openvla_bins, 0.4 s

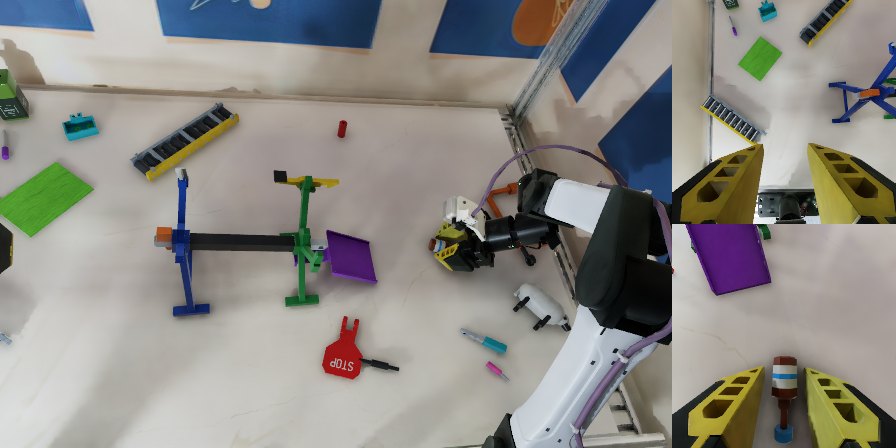R 195 42 820, -78 22 59, 19 -82 55, 37. L -390 29 472, -14 7 99, 99 0 14, 42. Camera 699, 12 -53 -84

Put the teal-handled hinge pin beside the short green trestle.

152 142 103 106 147 116 103 128 128 128 128 128 128 114
